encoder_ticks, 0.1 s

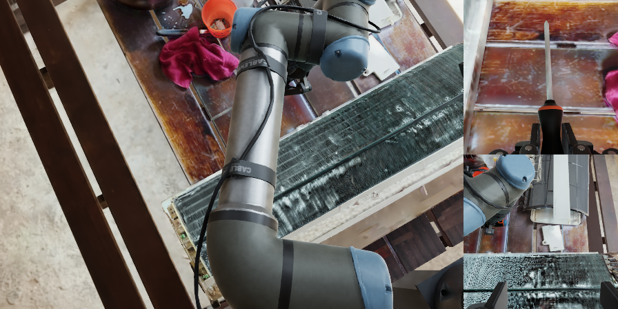R joints -74 -55 -111 -79 83 14, 374 -373 412, 46 -1 -89, -1 -100 1, 88. L joints -126 -147 -45 -99 112 228, 582 -164 57, -1 52 -86, 100 2 -1, 24. Camera 293 88 1109, 18 -10 -98, -49 -87 0
1206,1424,786,1150,2995,2211,88,609,380,1536,925,3327,4642,24

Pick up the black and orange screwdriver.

1206,1424,786,1150,2995,2211,88,609,391,1553,900,3328,4643,0
